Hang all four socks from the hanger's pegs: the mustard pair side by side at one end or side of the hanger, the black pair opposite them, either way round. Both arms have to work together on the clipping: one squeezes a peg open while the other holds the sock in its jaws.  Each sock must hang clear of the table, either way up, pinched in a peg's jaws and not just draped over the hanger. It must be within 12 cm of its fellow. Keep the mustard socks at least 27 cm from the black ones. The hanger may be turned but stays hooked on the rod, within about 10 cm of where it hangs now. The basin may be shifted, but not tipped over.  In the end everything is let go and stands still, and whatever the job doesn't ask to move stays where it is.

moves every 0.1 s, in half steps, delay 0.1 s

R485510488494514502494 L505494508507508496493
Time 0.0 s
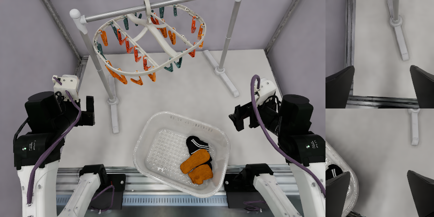C561 R567651333465548581591494542089 L421640331490555583598519500089

R472518475486528504494 L512488519515516490493
R461526466480540506495 L517484527522524486495
R476526466478558507500 L524476537528532484500
R497526473479576504500 L533468543534540486492
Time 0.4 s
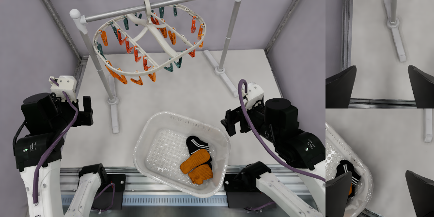C561 R558654328464553577590498544084 L421641331495553585599513498082

R503524479481584503500 L536462546538542485492
R505512482484586505492 L538460544538544485494
R504502483488586508492 L539456542539544487500
R501498480492582510494 L539454542541544486493
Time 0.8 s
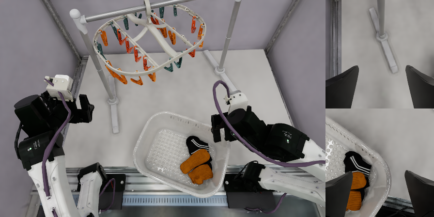C561 R552661322481566573597500525081 L423640336508544590599505489075

R495498477494576509500 L539456542541544486493
R493504474494572509500 L536460541538544485495
R491508475491570508500 L535458539538542485500
R493516474492566510500 L531458537537540483492
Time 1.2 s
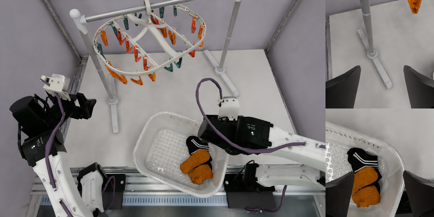C561 R546666316506574566600500491076 L427635341528526592596500471068

R491524475492562510500 L530460535535540484492
R490544473491556508500 L528460532535538484494
R490558473488552508500 L527458530535536484500
R491564475485546507500 L525460527534534486493
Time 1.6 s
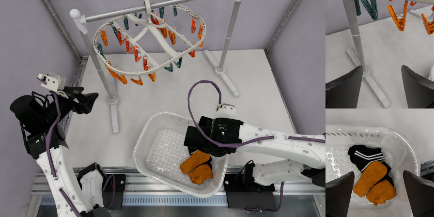C561 R542673313521578558593502464076 L431633347545510589589496455061

R495568477486540504500 L521460522530530488493
R495562482489534505500 L518460517528526492495
R497540488493524504500 L515468509521518496500
R499530491495520503500 L513472506518514495500
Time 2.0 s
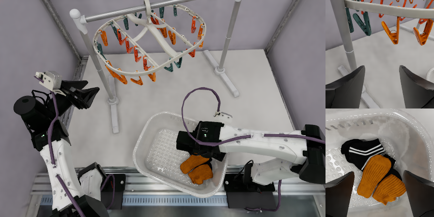C561 R540683310529583548586500448076 L433630351556496583583495444054

R500524493497518502500 L512478504517512496500
R505528492494518499500 L510484505514512496500
R507528493496516498500 L509490506508510495500
R508522495496514498500 L509490503507510496500
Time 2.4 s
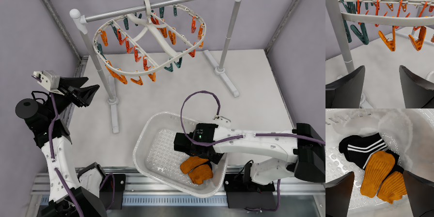C561 R538688308530585544582501442076 L433627352560490579579498439054

R508518495496512498500 L511492502507508496500
R509516496498512497500 L509494503507508496500
R509518496497510495500 L508498505507508496500
R512514497497510495500 L506498506505506497500
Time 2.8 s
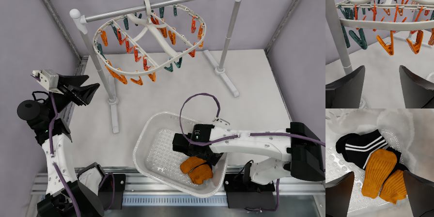C561 R537691308531586541579501438076 L434626352563486577577499436054

R513508499498508494500 L506500501503504498500
R516502499498506494500 L506500498
R516500499500504493500 L504502500
R518500498500502493500 L504502500
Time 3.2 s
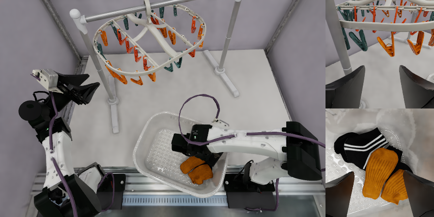C561 R536692307531587539577501437076 L434626353564485575576499435054

R518500498500502493500 L503504501
R518500498500502493500 L503504501
R516498499500502493500
R514496500501502494500
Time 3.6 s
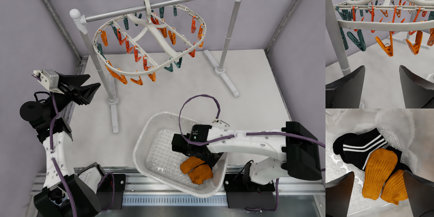C561 R537693307532587539577500436076 L435626353565485575575499434054

R512496500
R510498501
R506498501
hold
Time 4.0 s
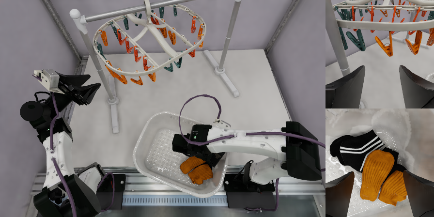C561 R538693307534586538576499435076 L435626353565485575575499434054

hold
R498498504
R498498504
R498498504
R498498504
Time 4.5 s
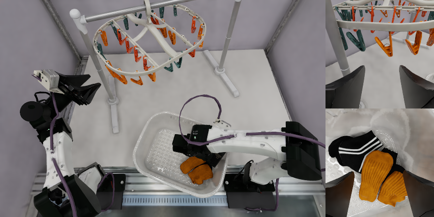C561 R538693307535586538576498435076 L435626353565484575575499434054

hold
hold
hold
hold
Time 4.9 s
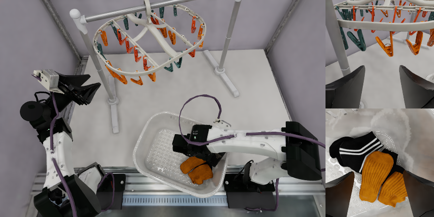C561 R539693307535585539576498435076 L435626353564484575576498435054

R499524498 L517498520502506499500
R499546498498502501500 L537498538502510496500
R498546497 L534498538503510498500
R490548499 L528492547506506498500
R484544501500504507500 L521478544510502501500
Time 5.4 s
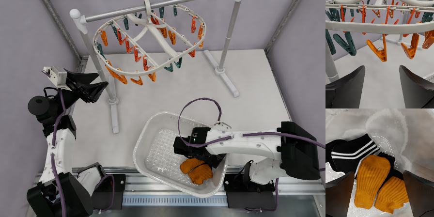C561 R540697307537585538576496435076 L441629357569484571571494430054

R486546500500504507500 L523466540516502502500
R488536500500504504500 L520462528517502504500
R487530501500502507500 L511466524515498505500
R487526501500502507500 L510464522516498506500
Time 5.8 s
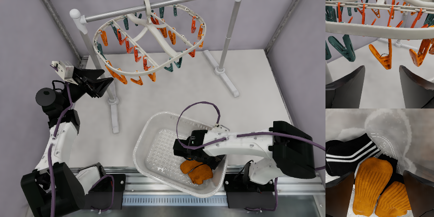C561 R540702306537585538576497435076 L445630362570484570569491428054

R488526500 L513460520516498506500
R490526499 L511464521512498504500
R490522499 L506472517509498503500
R492522498 L506474517508498505500
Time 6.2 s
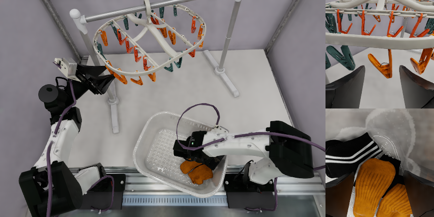C561 R540704307536585538576498434076 L447628364570482569569494428054

R490520499 L506474517508498505500
R493522500 L509472518508500505500
R493518500 L506472513509500503500
R494514499 L502476511509500503500
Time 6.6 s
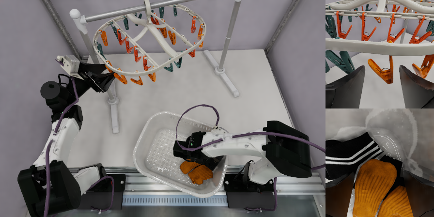C561 R540707307535585538575498434076 L449628366570483569570494428054

R493510500 L499476506509500503483
R494508499 L499474506509500503483
R494508499 L499474503509500503488
R496508498 L499474503509500503500
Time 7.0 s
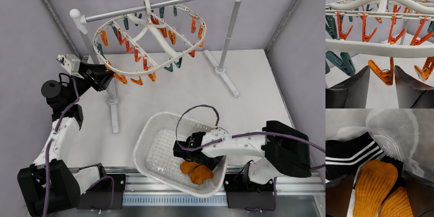C561 R539707307535585539575499434076 L449628367569482570570494429038

R496508498 L499478503508500505500
R496506498 L501486502507500503500
R498504497 L501494502503500501481
R498502497 L500502500500502500481
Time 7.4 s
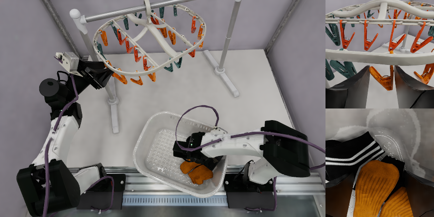C561 R539708307535585539575499434076 L449624367570481569570498429036

L500502500500500500485
hold
L501498497
hold
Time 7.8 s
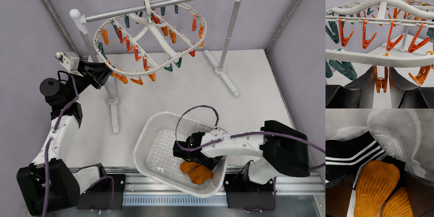C561 R539708307535586539575499434076 L449625368570481569570497429020

hold
L501498497500500500480
L501498497500500500480
L501498497500500500485
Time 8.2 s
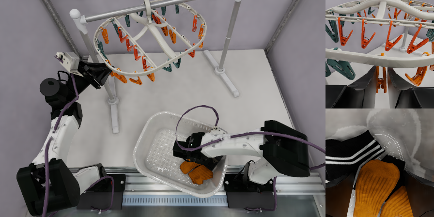C561 R539708307534586538575499434076 L449625368570481569570497429015

L501498497500502500486
L501498497500502500486
hold
hold
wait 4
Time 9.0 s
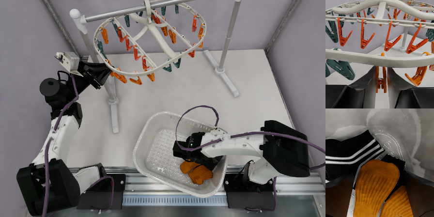C561 R539708307534586538575499434076 L449625368570481569570498429015

hold
hold
hold
hold
R500500500500500500488
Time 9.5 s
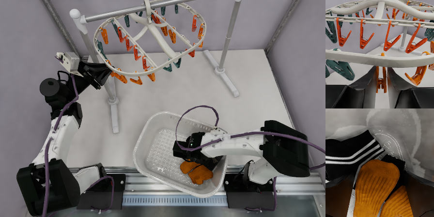C561 R539708307534586538575499434076 L449625367570481569569498428015

R500500500499500498488
R500500500500500500491
hold
hold
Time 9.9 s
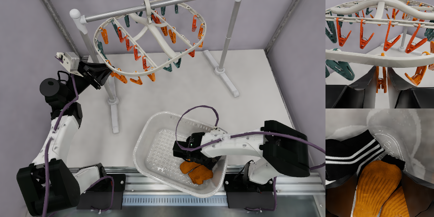C561 R539708307534586538575499434066 L449625367570481568569497428015

hold
R500500500500500500482
R500500500500500500482
R500500500500500500483
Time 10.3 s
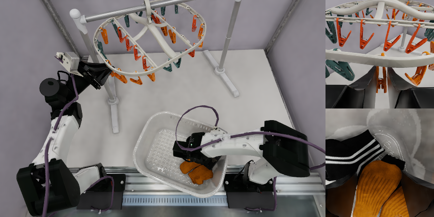C561 R539708307534586538575499434065 L449625367570481568569498428015

R500500500500500500484
R500500500500500500484
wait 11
R496470500 L517500482500504500490
R490440499 L535500466500508500490
R488438500 L534500464500508500490
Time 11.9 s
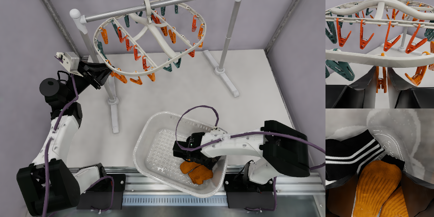C561 R539708306535586537575498434064 L450624367571481568569498428015

R478420507506494498490 L542508459497510499490
R477414508511488495490 L542524461493510500490
R466402514521476489490 L543538467487510499490
R460398523531466485490 L544540472484508498490
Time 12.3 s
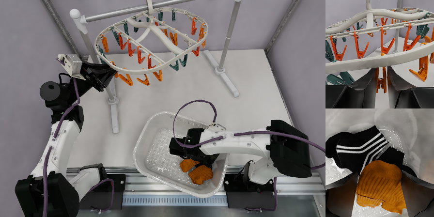C561 R536700307535586538576498435064 L455619361575478563565503424015

R466402532536462479490 L529538482487504499490
R469406537539460475490 L515538490488502500490
R468408539540458474490 L501538502488498500490
R462408541541456476490 L496542505488496500490
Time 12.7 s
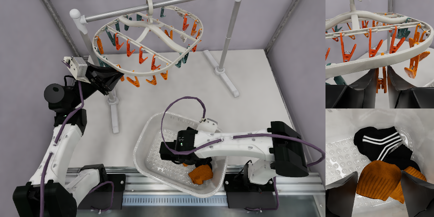C561 R527686309531578554586501449064 L461619357578478559561502421015

R456412543545454478490 L496540505488496500490
R450416544547454481490 L496540505488496500490
R444420546549456487490 L499534503488498500490
R438424544551456494490 L500522500494500502490
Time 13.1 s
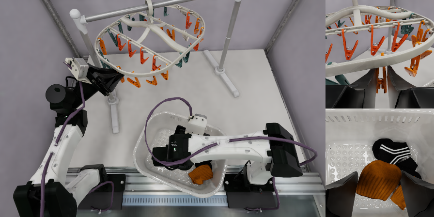C561 R521677312524566571594501467064 L461622358576479561562499422015

R429428545553456497490 L502512496
R418432546553456504490 L504508495
R412432545555456508490 L504502495
R413430542554458510490 L502500496
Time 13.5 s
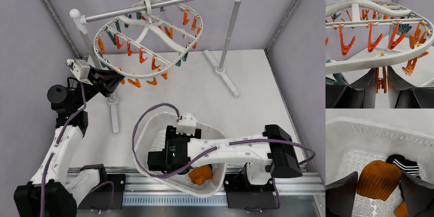C561 R513671317511552585599500487064 L460624358576481562563498422015

R414424541555458512490 L502500496
R411416538556458516490 L503500498
R406410539557460518490
R399402539558460520490
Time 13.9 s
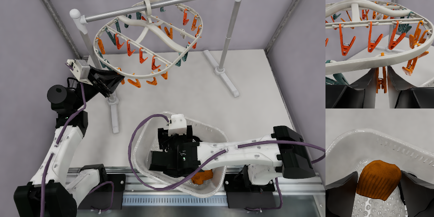C561 R505670321494538592600498507064 L460624358576481562563498422015

R397398540559460522490
R397392543561458525490
R395384548562456527490
R413390542555462526490
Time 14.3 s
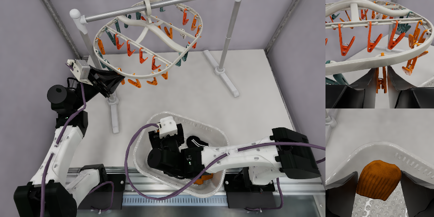C561 R494667323476523594597496525064 L461625358576481562562498422015

R408394545557456525490
R405402556556456528490
R403406567555456534490
R421410558546464535490
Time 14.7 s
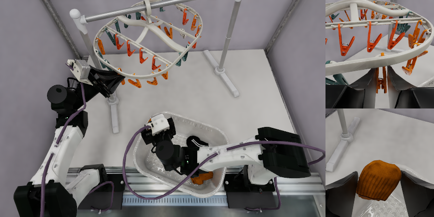C561 R486663328464510593593493537064 L461625357577481561562498422015

R428412554541466538490
R429410548538466540490
R432412539533470540490
R430414547533470540490
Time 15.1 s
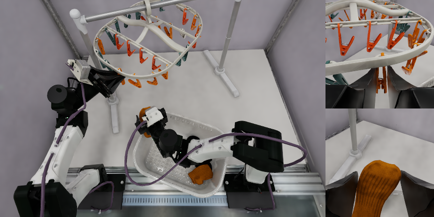C561 R476662341450494586587491549064 L461625358577481561562498422015

R437410546533472540490
R442406540533472540490
R451408534533478540490
R457412523532484539490
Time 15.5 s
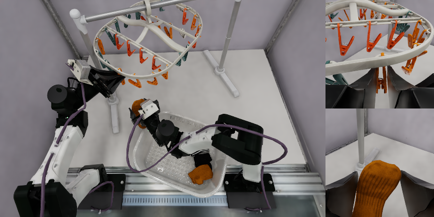C561 R468662350443484580582493557064 L461625357577481561562498422015

R467412512530488535490
R476414511529492534490
R483414511528494532490
R484412512526496533490
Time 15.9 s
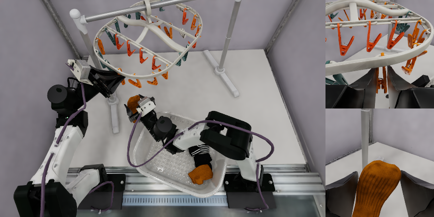C561 R463661353440475576580494560064 L461625357577481561562498422015

R489420509524496530490
R496418505520496528490
R498416501519496526490
R500410500516498525490
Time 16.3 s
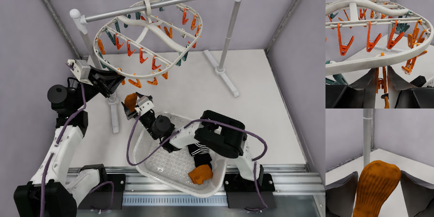C561 R460660355441470575579495561064 L461625357577481561562498422015

R500410500515498524490
R502416499514498522490
R503422498514498522490
R503424498513498520490
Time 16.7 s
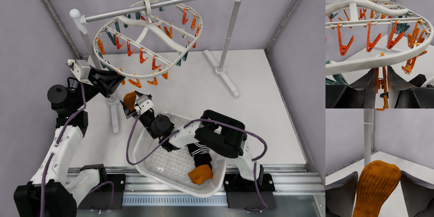C561 R460658355441468574579495561064 L461625357577481561562498422015

R503424498513498520490
R503424498513498520490
R503424498513498520490
R505428497513498520490
R508442497511498517490
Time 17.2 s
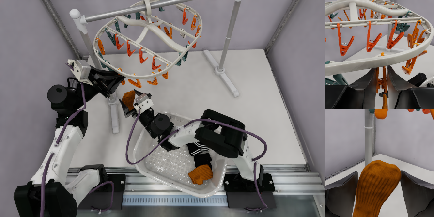C561 R459655355441465573579496561063 L461625357577481561562498422015

R509456496508500512490
R508468497505500508490
R505478497503500505490
R502490499
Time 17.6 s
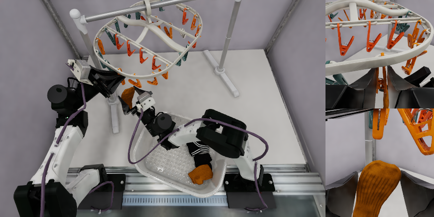C561 R460649355443459572579499561063 L461625357577481561562498422015

hold
R497510499
R497510499
R497510499
R498510501
R498510501
R498510501
R497508499
R497508499
R497502502
R496496505
R496490505
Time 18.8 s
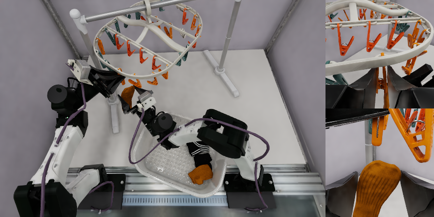C561 R460647355444458571579499562063 L461625357577481561562498422015

R495480503
R497472502
R500466500
R501462502
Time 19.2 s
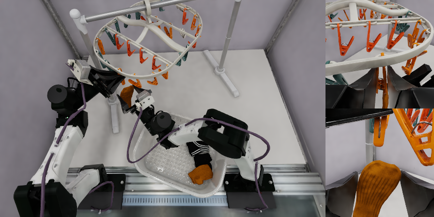C561 R459647355443459571579498562063 L461625357577481561562498422015

R503464501
R500466500
R500470500
R500474500
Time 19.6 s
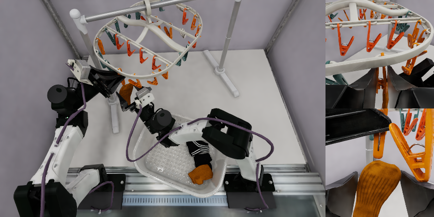C561 R459643355443459571579499562063 L461625357577481561562498421015

R501478502
R503480501
R502482499
R502482499
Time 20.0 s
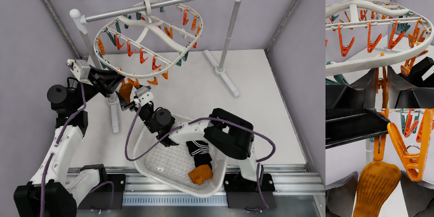C561 R459642356443460572579498562063 L461624357577481561562499421015

R502482499
R503482501
R503482501
R502486499
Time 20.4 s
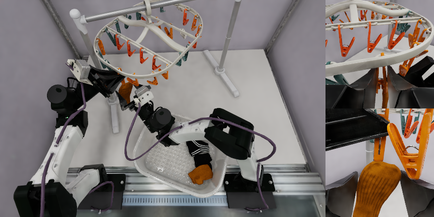C561 R459641356443459571579498562063 L461624357577481561562499421015

R500494500
hold
R501504502
R500504500
